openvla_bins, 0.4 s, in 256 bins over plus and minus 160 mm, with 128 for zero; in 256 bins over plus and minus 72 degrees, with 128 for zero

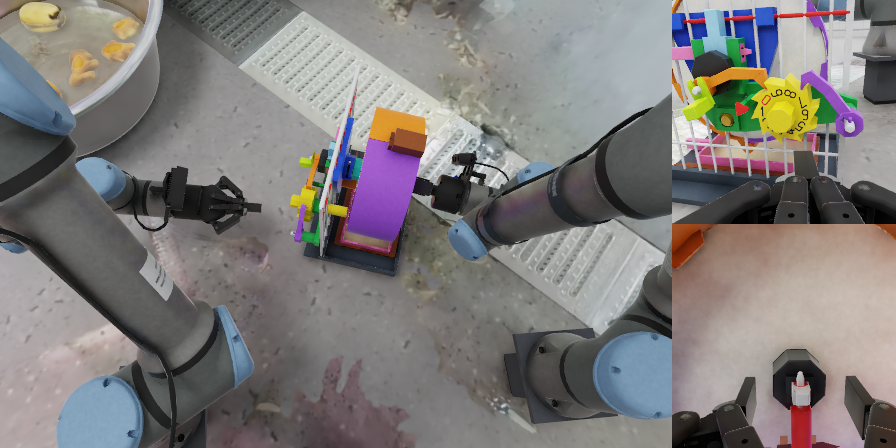R 102 -103 862, -96 -28 6, 10 -13 99, 62. L -172 -35 868, 99 8 15, -3 95 -31, 1. Camera 973, 3 -34 -94

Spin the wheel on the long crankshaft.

134 130 128 128 129 129 179 128 128 128 128 128 128 0
